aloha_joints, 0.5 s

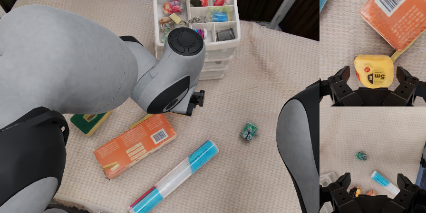R joints 1 -41 0 -154 0 113 44, 327 -247 298, 0 1 -100, -100 -1 0, 85. L joints -23 18 -6 -138 4 155 103, 431 1 41, -1 0 -100, 1 100 0, 85. Camera 131 -15 843, 33 7 -94, 22 -98 0
[-0.402, 0.309, -0.108, -2.402, 0.062, 2.703, 1.804, 1.00, 0.016, -0.724, -0.008, -2.689, 0.008, 1.965, 0.776, 1.00]

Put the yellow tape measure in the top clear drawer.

[-0.406, 0.358, -0.095, -2.397, 0.079, 2.748, 1.791, 1.00, 0.016, -0.724, -0.008, -2.689, 0.008, 1.965, 0.776, 1.00]
